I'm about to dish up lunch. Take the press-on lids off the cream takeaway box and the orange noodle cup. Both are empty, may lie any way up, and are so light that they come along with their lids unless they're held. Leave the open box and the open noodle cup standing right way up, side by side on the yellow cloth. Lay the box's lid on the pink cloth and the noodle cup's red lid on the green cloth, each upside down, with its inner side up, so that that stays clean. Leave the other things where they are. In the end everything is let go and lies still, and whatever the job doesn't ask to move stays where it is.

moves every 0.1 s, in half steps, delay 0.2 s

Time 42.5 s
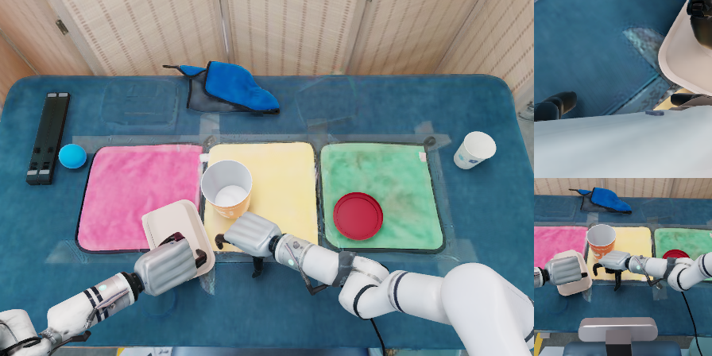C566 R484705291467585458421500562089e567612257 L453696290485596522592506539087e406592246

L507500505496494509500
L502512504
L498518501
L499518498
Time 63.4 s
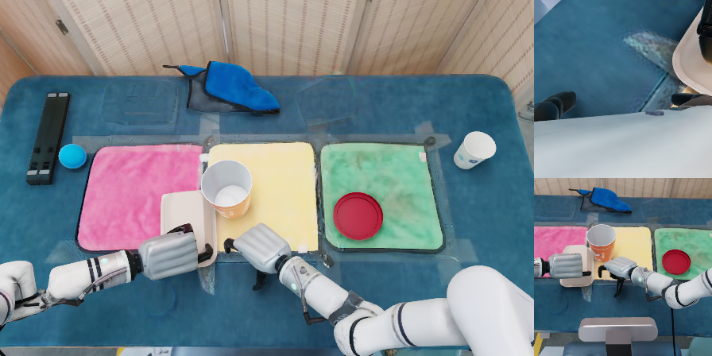C566 R487704286456583466438499578090e570613257 L454699296497597526599500513088e412602249

L498502501
L499504503
L501506502
L501508502
L500506500498500501460
L499506498498500501460
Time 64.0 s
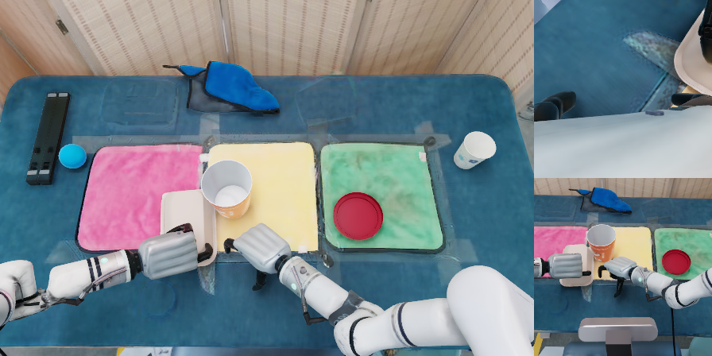C566 R487704286456583466438499578090e570613257 L454699297497596526599499513088e412602249

L499506498499500503460
L499506498499500503460
L499506498498500501460
L499506498
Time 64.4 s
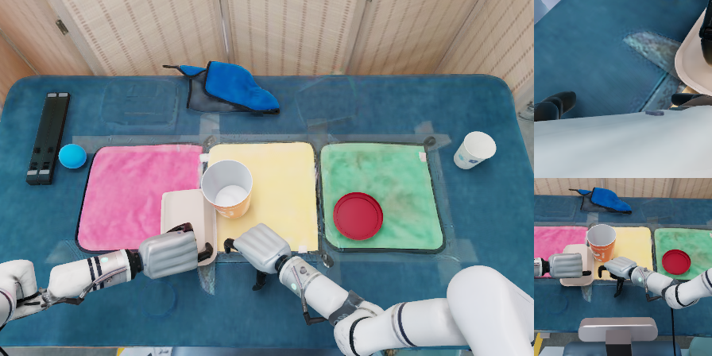C566 R487704286456583466438499578090e570613257 L454699297497597526599499513088e413603249

L498506496
L498506496
L498506496
L498506496
